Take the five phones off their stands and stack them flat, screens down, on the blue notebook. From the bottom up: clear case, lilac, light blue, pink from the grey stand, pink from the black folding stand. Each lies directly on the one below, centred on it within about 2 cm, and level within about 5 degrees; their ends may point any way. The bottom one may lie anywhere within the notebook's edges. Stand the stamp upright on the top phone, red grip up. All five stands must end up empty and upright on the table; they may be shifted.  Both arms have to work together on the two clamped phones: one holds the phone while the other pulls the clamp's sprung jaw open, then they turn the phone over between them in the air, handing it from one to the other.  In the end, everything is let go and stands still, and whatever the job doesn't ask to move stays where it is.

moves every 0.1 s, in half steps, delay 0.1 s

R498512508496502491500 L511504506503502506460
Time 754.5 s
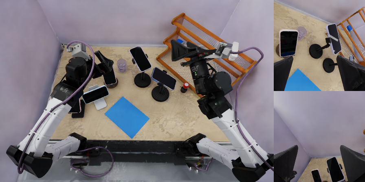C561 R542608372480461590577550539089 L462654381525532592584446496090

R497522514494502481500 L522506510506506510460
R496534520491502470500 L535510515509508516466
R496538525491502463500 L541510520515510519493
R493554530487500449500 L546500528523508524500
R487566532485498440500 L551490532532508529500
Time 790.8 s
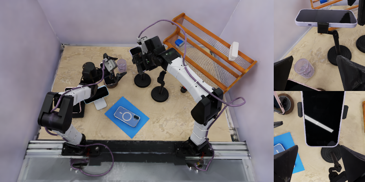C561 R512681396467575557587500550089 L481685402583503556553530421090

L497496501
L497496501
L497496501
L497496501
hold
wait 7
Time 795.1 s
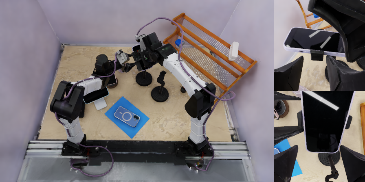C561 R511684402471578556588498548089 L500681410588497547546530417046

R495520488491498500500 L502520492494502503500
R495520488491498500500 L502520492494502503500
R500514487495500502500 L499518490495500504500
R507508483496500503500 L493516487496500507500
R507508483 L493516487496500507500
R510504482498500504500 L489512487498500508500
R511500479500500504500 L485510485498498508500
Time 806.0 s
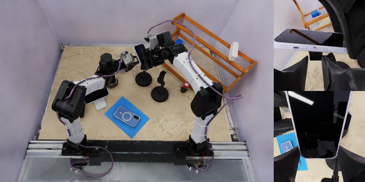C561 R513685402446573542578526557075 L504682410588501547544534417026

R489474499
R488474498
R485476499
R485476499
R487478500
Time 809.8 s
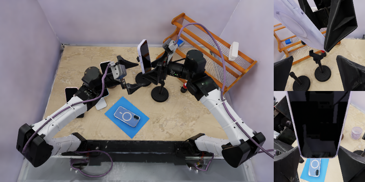C561 R509641362408508539540523589075 L507646358596489527529520406089

R493430391534472541490 L512414406485500482500
R497438384532468542490 L508408406485498482500
R501442377527466542490 L504414409485496482500
R507454374524462540490 L502430412481496485500
R514462371518460537490 L500446416479496489500
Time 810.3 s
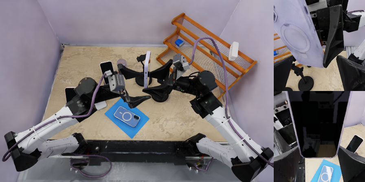C561 R507632340403481518516513598075 L511630335596480519522513403089

R518474383517464532490 L496458425477498492500
R520486392512466527490 L493464433478498495500
R519494415509472521490 L488470450481496497500
R518500437507480517490 L486474458484496496500
R513504464502488513490 L487478474487496495500
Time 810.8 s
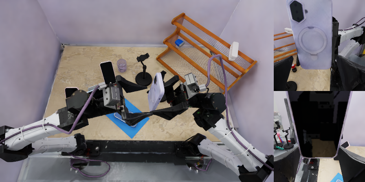C561 R511626317407464491490502600075 L511621316596477515516505401089

R507512479498492508490 L488480484489496496500
R501512494494498503490 L492484498492496498500
R498512504492502502490 L495486504492496498500
R497514510492504502490 L497490505495496497500
R495514513490504501490 L497492505495496497500
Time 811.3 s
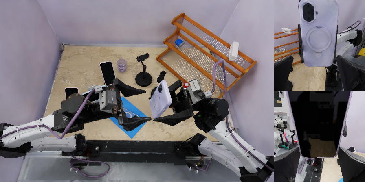C561 R513626311409461484483497599075 L510619312596477515515502401089

R494516515490506501490 L499492506495496497500
R496516516489506499490 L497492505495496497500
R496514516491506500490 L498492504
R497506514493506501490 L499492502
R498500512494506503490 L500494500
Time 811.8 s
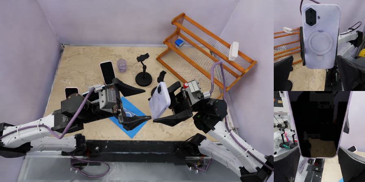C561 R513628311409461484483499598075 L510619313596476517517500401089

R499498511495506502490
R500498509
R501498503
hold
hold
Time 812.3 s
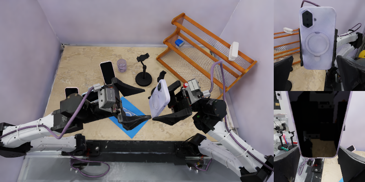C561 R512628313409460487486501599075 L509618313595476517518499402089

hold
hold
hold
hold
hold
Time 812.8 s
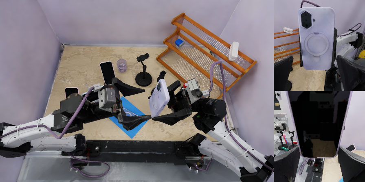C561 R512628313409460488486502599075 L510618313595476517518499402089

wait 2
L513486500500504496500
L529474502499506493500
L534472505499504493500
L528472504499502493500
L516478504499502493500
L504474502500500491500
L504474502500500491500
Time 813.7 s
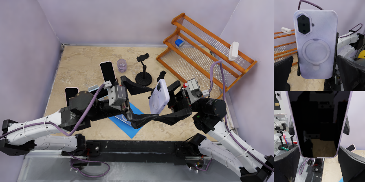C561 R512628313409460488486502599075 L516618314596477517517498401089

L508480502501500494500
L510482503501502494500
L510484503
L504484500501502494500
L499482502501500494500
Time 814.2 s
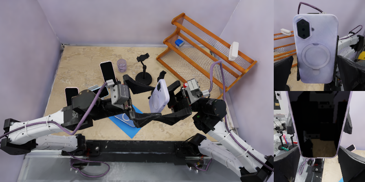C561 R512628313409460488486502599075 L518617315596477516516498401089

L496480500501500494500
L496482500501500494500
L497484501501500494500
L497488501
L497492501
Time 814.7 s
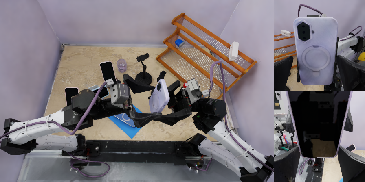C561 R512628313409460488486502599075 L518615315595475516516498401089

L499496502
hold
hold
hold
hold
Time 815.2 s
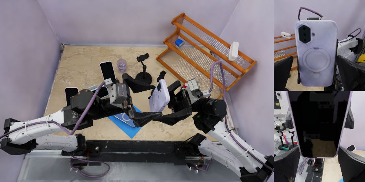C561 R512628313409460487485502599075 L518614314595473516516498401089

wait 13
L500504500499500502474
L500504500499500502474
L500502500500500500480
L500502500500500500489
L500502500500500500489
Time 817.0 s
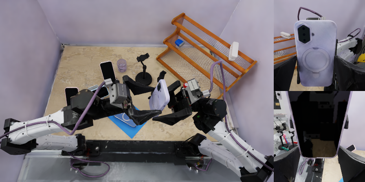C561 R512628313409460487485502599075 L518614314595473516516498401075

L500504500499500502489
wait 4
R500500500502500501515
R500500500502500501515
R500500500502500501514
R496506503 L498492499
R494514506493500496500 L496480500502500492490
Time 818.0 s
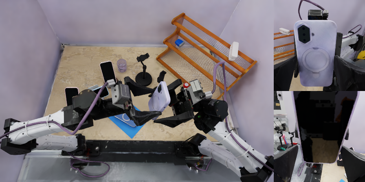C561 R513626312410458486485498599088 L518617314596478516516497401075

R494514506494500494500 L496478500503500490490
R494514506494500494500 L496478500503500490490
R501508503495498497500 L496478498503500490490
R506500497497496501500 L496480498502500492490
R515492492502494505500 L481496501504498497490
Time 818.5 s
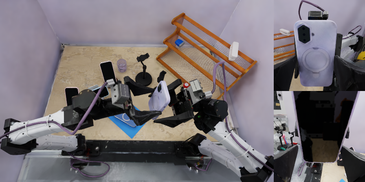C561 R513626312410459486485499599088 L518616314596476516516498401075

R525486488505492507500 L467512507505496503490
R531500501504498505500 L467526523510490515490
R532518513501502503500 L474534538515486522490
R543538535498514499500 L490562560521478541490
R549552552495524497500 L502590572523478558490
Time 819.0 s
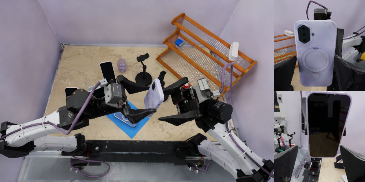C561 R518624314412455488488496599089 L513617317595476518519502402075

R556532551501532498500 L509608571522480564490
R558510536506534501500 L510612569519484565490
R545484509511526501500 L507622558515492565490
R532476495511520501500 L506622551513496564490
R515480492504510497500 L503624545511502563490
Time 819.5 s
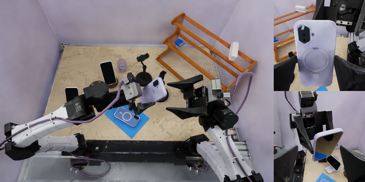C561 R528625323412453507513492599089 L516637332595507530528519406075

R506482497497506496500 L500626538509506562490
R498494508486502492500 L493628533508510561490
R493508517479500489500 L489630528505512562490
R491522529474500488500 L482632520503516561490
R489530533473500487500 L476636514501520562490
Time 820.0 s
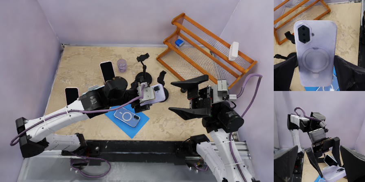C561 R529621322412454510516492598089 L516661341587539530519530407075

R492526527479500489500 L466638509496524562490
R494518519486500492500 L458640502493528562490
R496510511494498494500 L449640493492532561490
R498508508496498495500 L442638485489536562490
R496508507 L435632478485540560490
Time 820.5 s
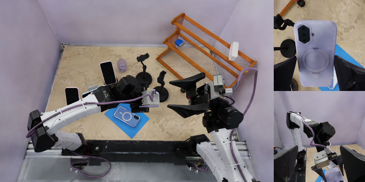C561 R529624325410458514516500599089 L512683345573564522499533405075

R497506505 L426628473481544560490
R497506505 L417618468477548556490
R499506506 L412606461473552554490
R498504504 L410588460470554547490
L409576457468554542490
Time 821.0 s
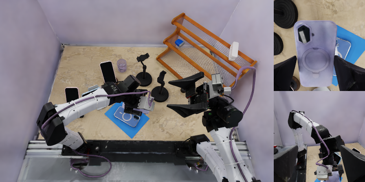C561 R528625326410460514515501599089 L503703347555583504472523407075

L422568464468548533490
L435562469470540525490
L454562468475530516490
L466566466477522513490
L468560455477516513490
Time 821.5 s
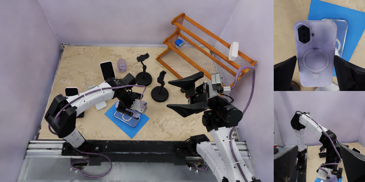C561 R528625326409460514515501599089 L493715348542590488452511413075

L467554452475512512490
L471536457478508511490
L475522459479506509490
L478514461480506507490
L477514458479506509490
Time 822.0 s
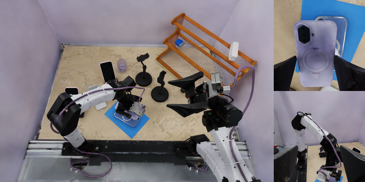C561 R528625326409460514515502599089 L492721348540590485449509414075

L476514457479506509490
L474514456478506511490
L473514458480504512490
L473512462482504513490
L474508468484502512490
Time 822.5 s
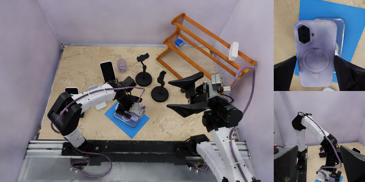C561 R528625326409460514515501599089 L492722346540590481448506415075

L479504475488500509490
L485502482493500508490
L490500490
L495500497
hold
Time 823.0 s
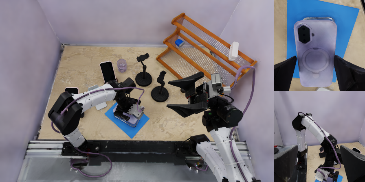C561 R528625326409460514515501599089 L489723342536590476447499415075

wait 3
L500498504
hold
hold
L499512502
L499522502
L499524502
L503524506
L508522511
L508526511
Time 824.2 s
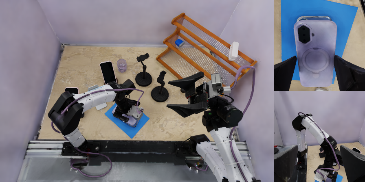C561 R528625326409460514515501599089 L488726341535590475447497415075

L506522510
L506522510
L508520511
L506520510
L506520510
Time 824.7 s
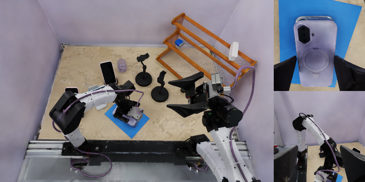C561 R528625326409460514515501599089 L488729341535590475447497415075

L507514508
L507510508
L507508508
L504506509
L502506508
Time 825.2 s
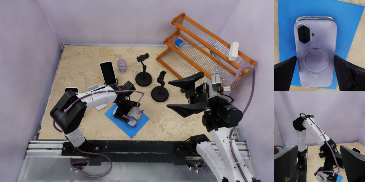C561 R528625326409460514515501599089 L488730341536590475447498415075

L503506506
L503506506
L503506504
L503504504
L503504504
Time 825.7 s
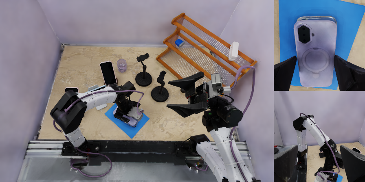C561 R528625326409460514515501599089 L488730342536590476447498415075

L503504504
L503504504
L503504504
L503502504
L503502504
L503502504501500498516
L501502503501498498516
L501502503501500498514
L496498495
L495498493
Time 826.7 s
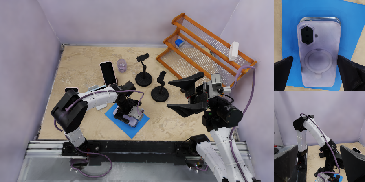C561 R528625326409460514515501599089 L489731343537590477447500415090

L495498493
L495498493
L493472496505500496500
L493448501511498488500
L486434508521494486500
L485424519533492486500
L477434542544482494500
L470450559550472504500
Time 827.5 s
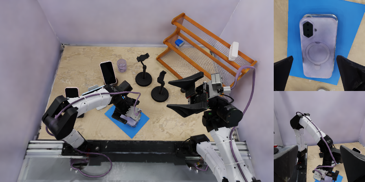C561 R528625326409460514515501599089 L487724343542590486449511415090

L469466570552464510500
L470472572551462512500
L474470568552462510500
L477464567553462508500
L478454565553460504500
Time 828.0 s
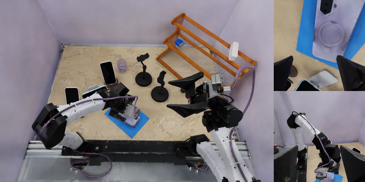C561 R528625326409460514515501599089 L481721353534592518462531413090

L479448564553458499500
L478444561554456497500
L478442557553456495500
L477440551554454493500
L474438547553454490500
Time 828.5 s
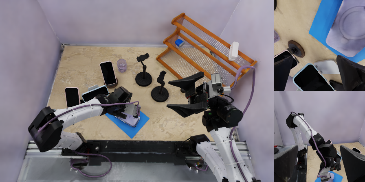C561 R528625326409460514515501599089 L476718361524585547477552417090

L472438539555452487500
L471438537554452484500
L469440528554450484500
L467440523553450481500
L464440517554450480500
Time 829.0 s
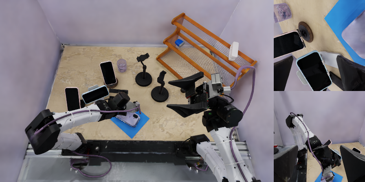C561 R528625326409460514515501599089 L469714365511570570496571430090

L462440511555450478500
L460442510554452477500
L460446510553452479500
L463460518543456485500
L467472523534458491500
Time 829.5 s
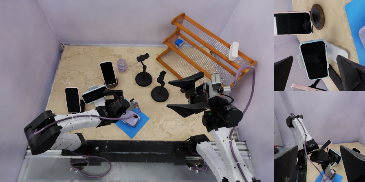C561 R528625326409460514515501599089 L462710365496551586513585449090

L474490531522464498500
L475504534513468505500
L480498532510474503500
L492484532512480500500
L504468527515486494500
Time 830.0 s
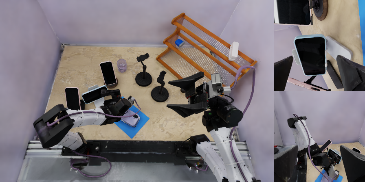C561 R528625326409460514515501599089 L456715368480548586514588455090

L510462524516490491500
L510462519516490491500
L510464519515492492500
L508464518515492492500
L508464518514492492500
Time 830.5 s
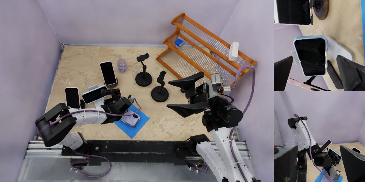C561 R528625326409460514515501599089 L456715369478547586515588456090

L508468515513492493500
L504478509509494496500
L501490503505496498500
hold
L499504497
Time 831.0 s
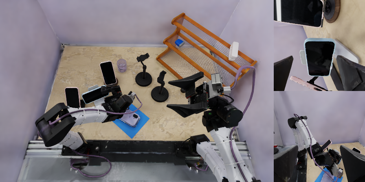C561 R528625326409460514515501599089 L457710371476542588520590462090

L501504498
L501504498
L501504498
L500504500
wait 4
L500510504496498503500
L497518510495496504500
L491522520494492506500
L488518530494488506500
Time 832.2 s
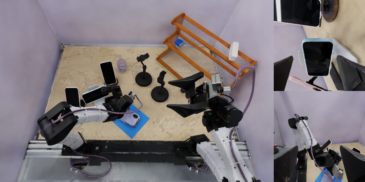C561 R528625326409460514515501599089 L456713371474543587518590461090

L493506526497490501500
L497502526498492499500
L496504520498492499500
L494506519497492501500
L493508517497494501500
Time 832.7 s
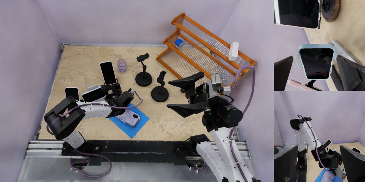C561 R528625326409460514515501599089 L454715376467544584518590460090

L495506513497494501500
L495506513
L497504514498494499500
L495504513
L498502512498496499500
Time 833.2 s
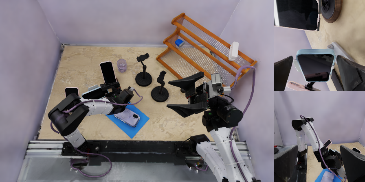C561 R528625326409460514515501599089 L453717378463544582519590460090

L498502508
L499500506
hold
hold
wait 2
L502500501500500500473
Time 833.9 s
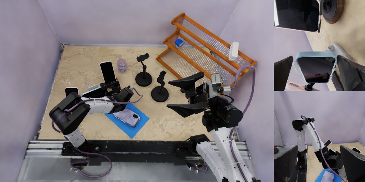C561 R528625326409460514515501599089 L452717379462544581519590460090

L502502501498500499473
L501502498497500501481
L501502498499500502488
L501502498499500502488
L501502498500500500488
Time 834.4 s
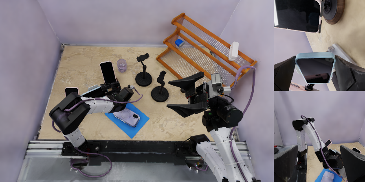C561 R528625326409460514515501599089 L453717380462545581520589460076

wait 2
L498492499
L497482501
L496464503
L495446504
L494424506
L493404508
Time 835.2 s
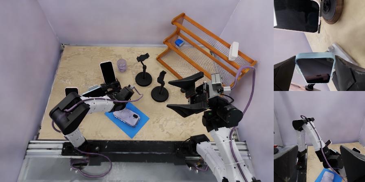C561 R528625326409460514515501599089 L453716380462547580520588458076

L493416505506500501490
L490440501
L488468498501500507490
L486478497500500509490
L489476499502500505490
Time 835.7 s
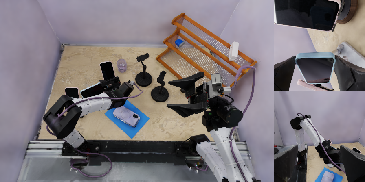C561 R528625326409460514515501599089 L453708381463547580522588459076

L491476500504500505490
L493476501
L495476502
L495482502
L496490503
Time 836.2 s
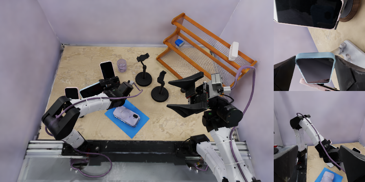C561 R528625326409460514515501599089 L453706381463546581521589458076

L497496501
L497498501
hold
hold
hold
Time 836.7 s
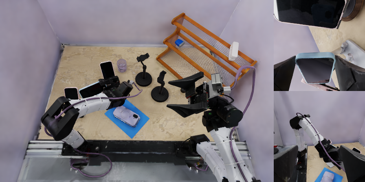C561 R528625326409460514515501599089 L452705381463545581520589459076

hold
R493500496500498504500 L512490500498504492490
R487500495500496509500 L523482496495510484490
R480500491499496511500 L537470491493516476490
R478508495496496511500 L547464485489522466490
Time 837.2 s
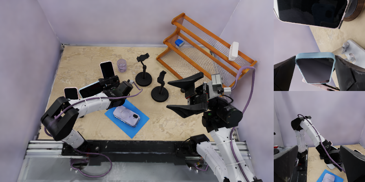C561 R527623324410458511513500599089 L452703381463545581521589460076

R474516506493502512500 L562464470478530456490
R471526520489508512500 L574472456470536450490
R466534520485508510500 L575470441465540447490
R464538517486510508500 L574466431465540447490
R461544513486508504500 L568460421465540447490
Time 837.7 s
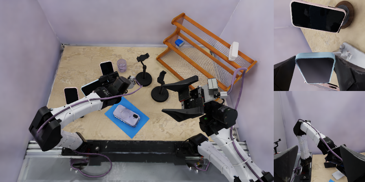C561 R522622320414449508508502600089 L460692377485555582534581452076

R460548510488508500500 L567454416467540448490
R459552509490510497500 L563452409468542446490
R457556504491508495500 L562450404469542444490
R454556497493508496500 L559448400469540444490
R452558497496508495500 L558444397470540443490
